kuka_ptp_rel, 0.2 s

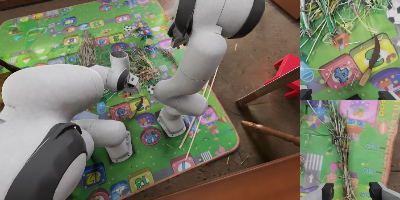R joints -49 9 14 -135 -5 145 8, 424 -493 185, 0 -2 -100, 11 -99 2, 46. L joints -24 -26 -17 -169 -5 132 46, 220 36 191, -13 18 -97, -59 -80 -7, 78. Camera -139 6 860, 34 -14 -93, -39 -92 0

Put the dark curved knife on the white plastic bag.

R: PTP_REL {A1 -0.42, A2 -0.04, A3 0.38, A4 -0.01, A5 0.50, A6 -0.11, A7 -0.57}
R: GRIP(46.3)
L: PTP_REL {A1 -1.68, A2 4.51, A3 -1.84, A4 -0.60, A5 0.32, A6 3.35, A7 1.09}
